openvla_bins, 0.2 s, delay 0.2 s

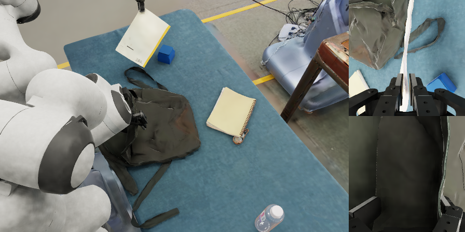R -148 48 1087, 28 43 86, 95 -28 -17, 65. L -133 -439 1183, 10 90 41, -37 -35 86, 8. Camera 1048, 0 -54 -84

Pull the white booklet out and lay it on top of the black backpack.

128 128 128 128 128 128 194 128 128 128 128 128 128 0
